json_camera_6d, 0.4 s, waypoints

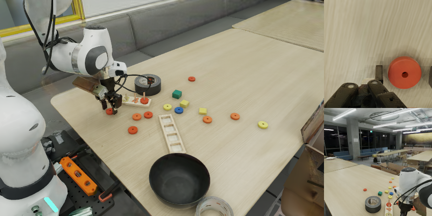R -219 6 957, 0 79 61, -84 -34 43, 52. Camera 602, 0 -79 -61
{"arm": {"position": [-0.219, 0.006, 0.957], "rotation": [-0.548, 0.508, -0.665, -0.837, -0.336, 0.433], "gripper": 0.052}}

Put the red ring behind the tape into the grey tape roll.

{"arm": {"position": [-0.217, 0.007, 0.958], "rotation": [-0.548, 0.506, -0.666, -0.836, -0.337, 0.432], "gripper": 0.000}}
